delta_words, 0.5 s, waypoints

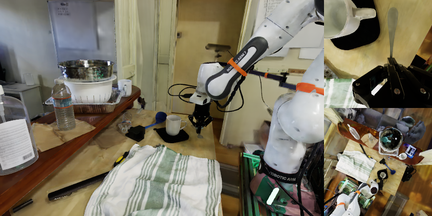R 209 427 781, -2 100 2, 99 2 10, 6. Camera 507, 2 37 93, 100 -5 0

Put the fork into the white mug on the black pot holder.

R left 67 up 137 away 37 tipnear 34 cw 22 tipleft 12 close 6
